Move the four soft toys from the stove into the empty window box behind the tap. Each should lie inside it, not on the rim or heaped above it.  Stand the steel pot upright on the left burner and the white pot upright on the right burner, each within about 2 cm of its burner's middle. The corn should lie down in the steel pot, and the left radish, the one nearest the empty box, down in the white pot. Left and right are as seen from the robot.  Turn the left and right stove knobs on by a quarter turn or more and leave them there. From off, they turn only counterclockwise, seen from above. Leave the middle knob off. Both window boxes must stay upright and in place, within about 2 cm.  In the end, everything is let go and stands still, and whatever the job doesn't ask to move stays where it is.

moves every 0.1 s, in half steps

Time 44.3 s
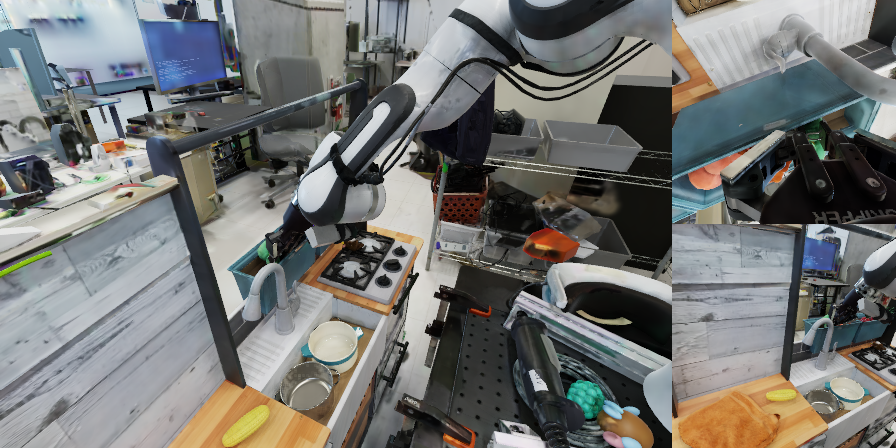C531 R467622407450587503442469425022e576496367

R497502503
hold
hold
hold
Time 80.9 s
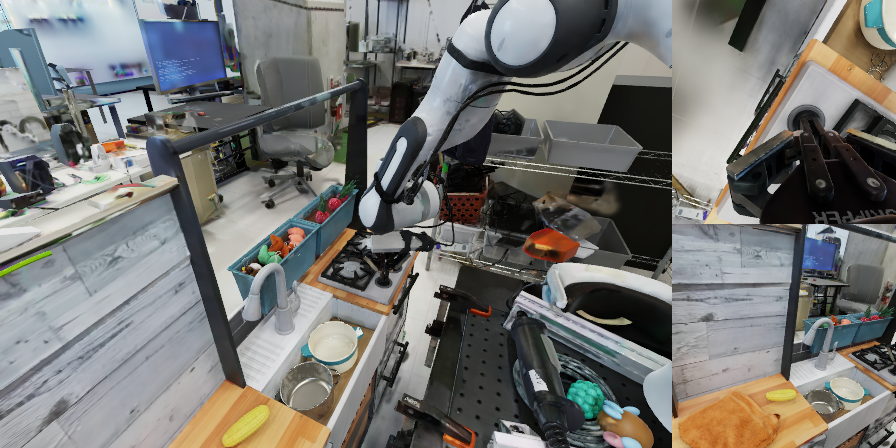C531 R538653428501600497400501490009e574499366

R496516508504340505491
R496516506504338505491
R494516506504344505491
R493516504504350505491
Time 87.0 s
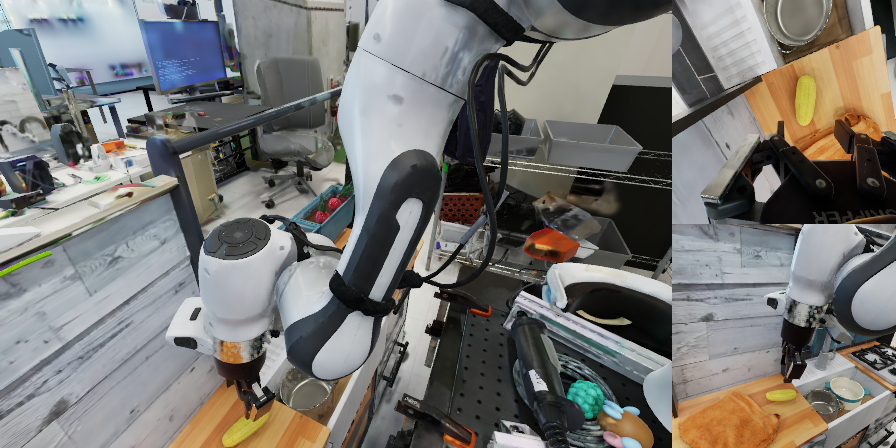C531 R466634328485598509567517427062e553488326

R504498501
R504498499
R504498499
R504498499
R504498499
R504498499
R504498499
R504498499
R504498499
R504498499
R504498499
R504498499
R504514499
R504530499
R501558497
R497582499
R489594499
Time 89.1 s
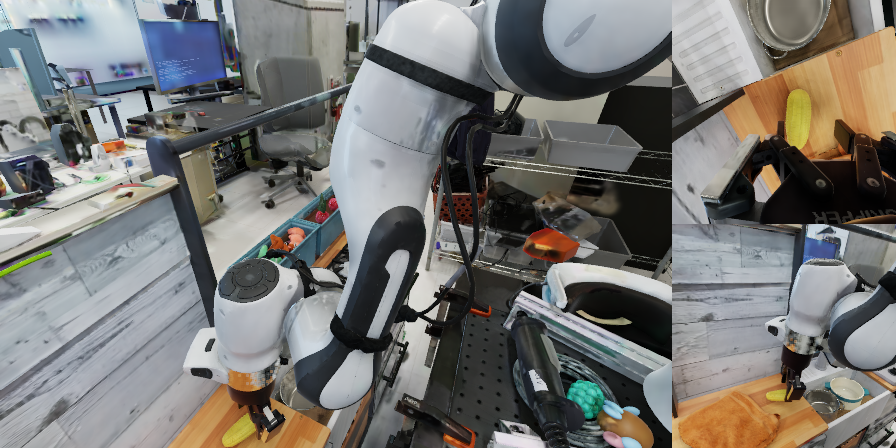C531 R468650328487599508567515428062e549499325

R468558504
R470546506
R474536504
R476528504
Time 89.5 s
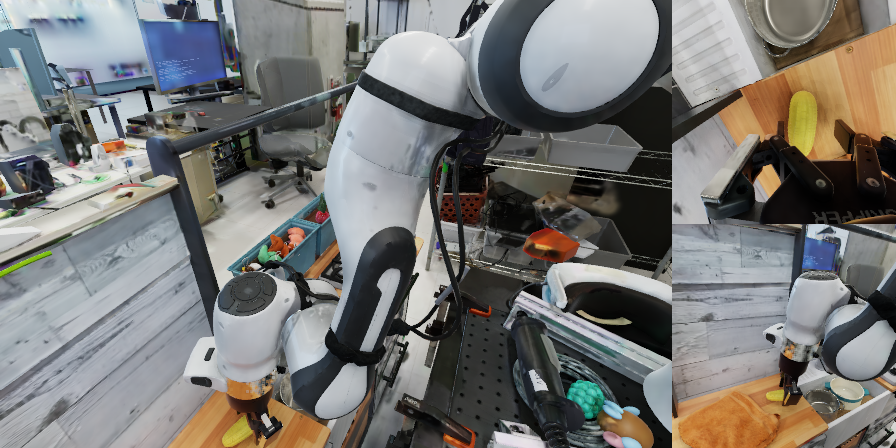C531 R467655328487599508567515427062e548505326

R480520502
R482518502
R484516501
R484516501
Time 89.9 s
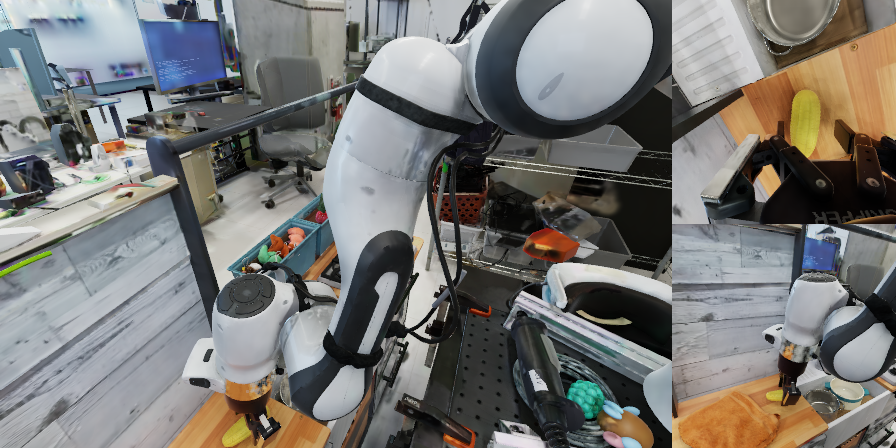C531 R465656328486599508567516427062e547506325

R485514501
R490512501
R494506500
hold
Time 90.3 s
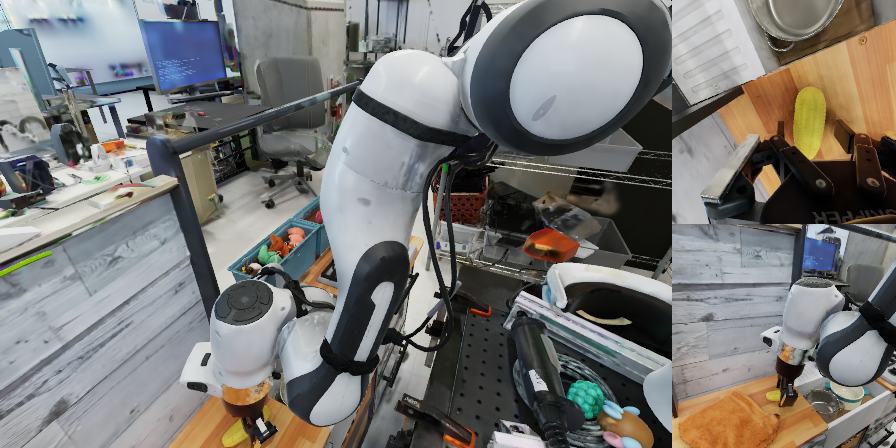C531 R464658328485599509567516427062e547508325

hold
R503496501
R503496501
R504496501
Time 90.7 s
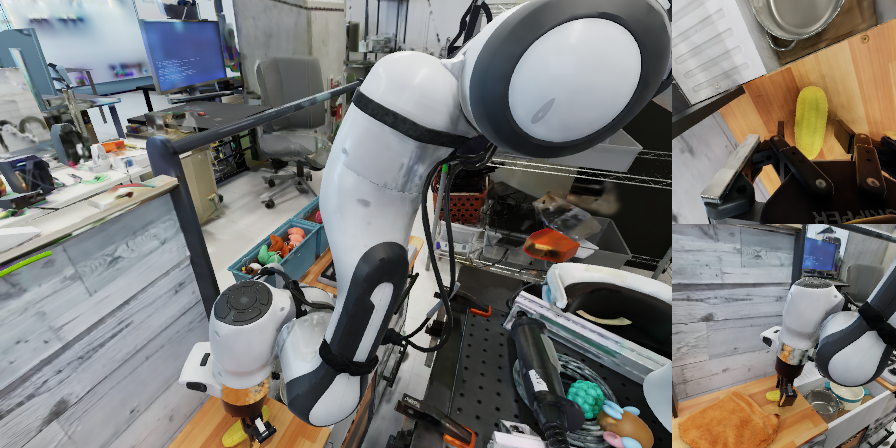C531 R464658328485598509566517427062e547509325

R504496501
R504496501
R504496501
R504496501
R504496501
R504496499
R504496499
R504496499
R504496499
R504496499
R504496499
R504498499
R504498499
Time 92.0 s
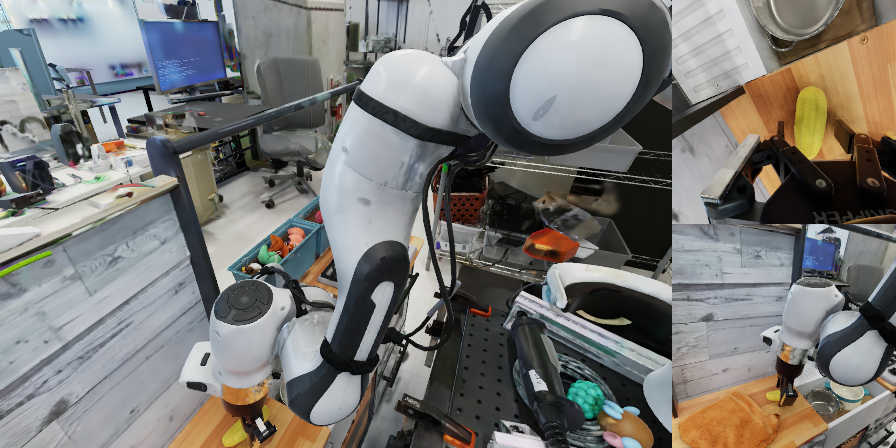C531 R464658328485598509566517427062e547508325

hold
hold
hold
R500500500500500500460
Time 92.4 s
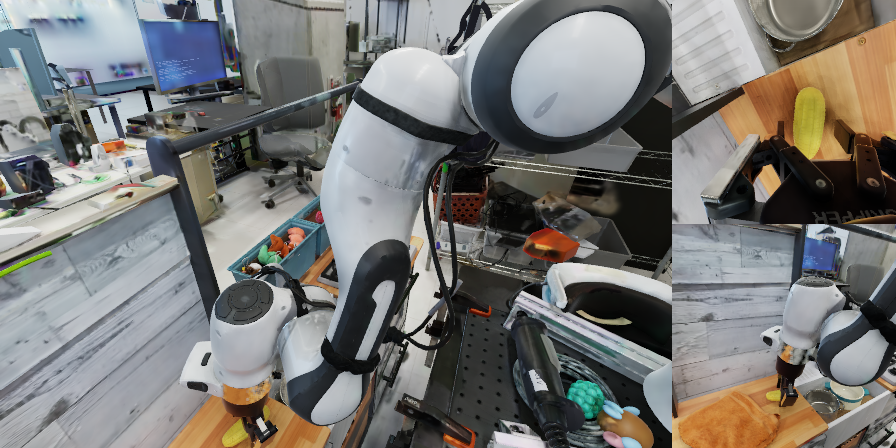C531 R464658328485599509566517427060e547508325

R498500501500500500460
R498500501500500500460
R498500501500500500460
R498502501500500500462
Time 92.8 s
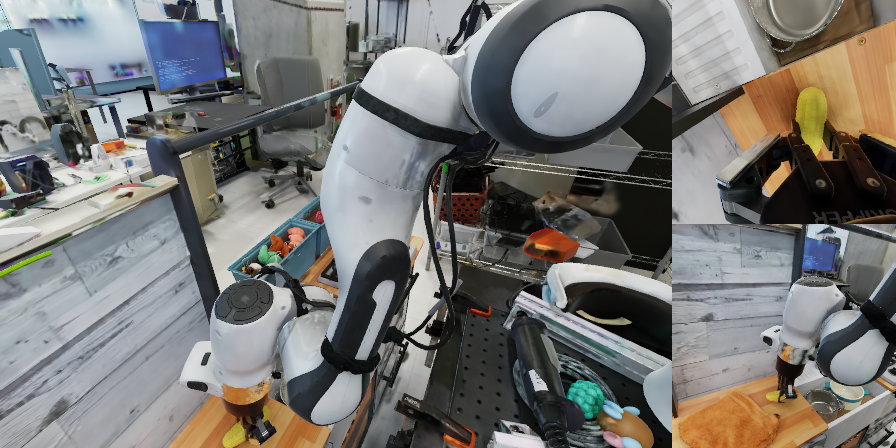C531 R464658328485598509566517427030e547508325

R500502500499500498470
R500502500499502498470
R500502500499500498470
hold
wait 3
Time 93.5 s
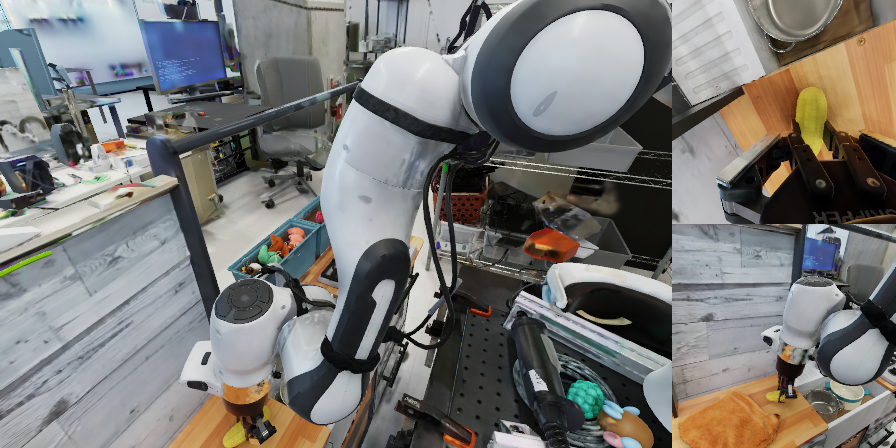C531 R464658328485599509566516427030e547508325

R511484501
R521468501
R548446531501512496490
R575428562499524492490
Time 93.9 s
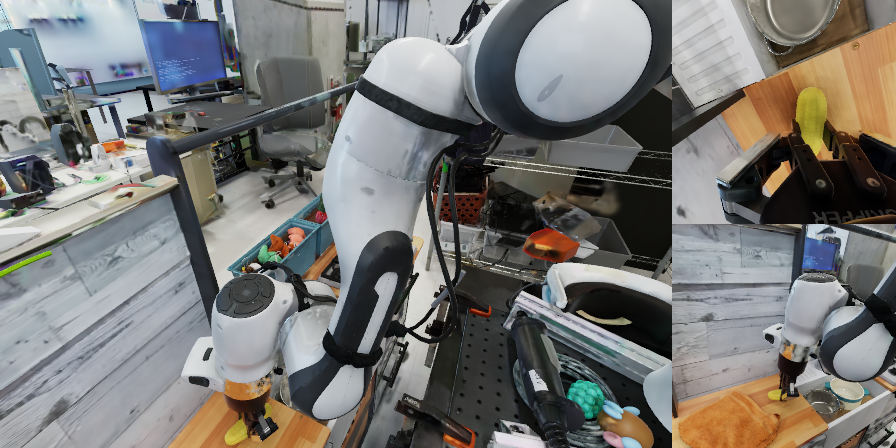C531 R466655330487599509565515425030e548505326

R589440605499542485490
R594458638500554481490
R587486642499560479490
R578510634498564480490
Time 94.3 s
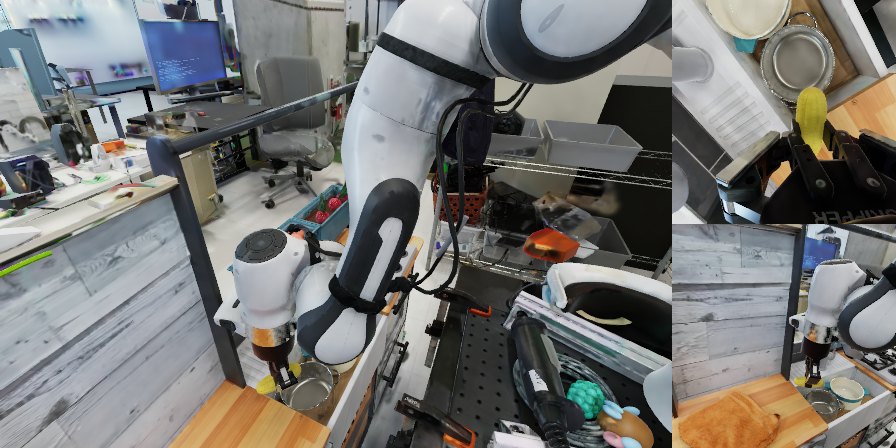C531 R478650350498599511546510412030e552497334

R558538595498546486490
R537560562499530492490
R513582527501516497490
R501600508502508499490
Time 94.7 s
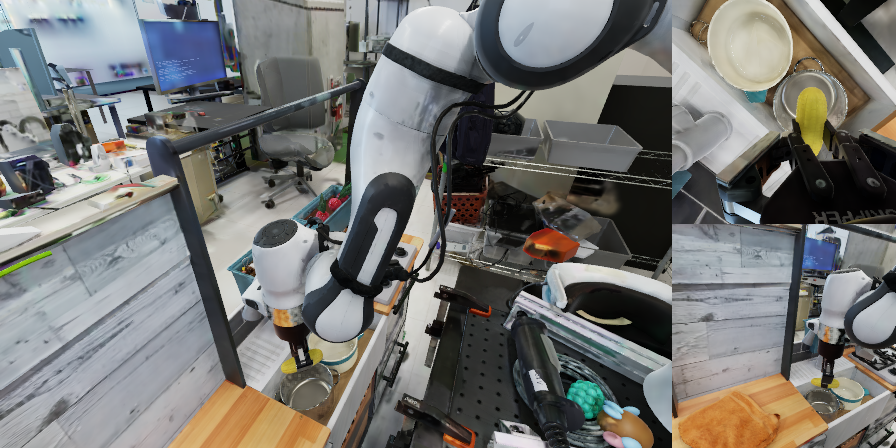C531 R487655360506599509532507406030e553501339

R492608501
R486608502
R482600504504502505490
R483592506504502507490
